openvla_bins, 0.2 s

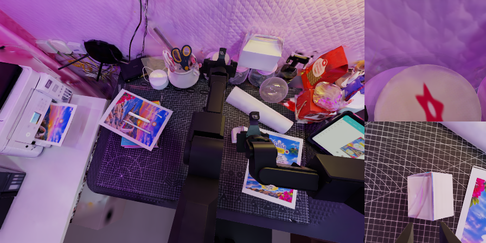R 239 54 679, 7 -20 98, 100 0 -8, 20. L 173 -275 819, 20 -73 66, 98 14 -13, 95. Camera 828, -8 -32 -94

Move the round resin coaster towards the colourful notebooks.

128 128 128 128 128 128 52 128 128 128 128 128 128 243
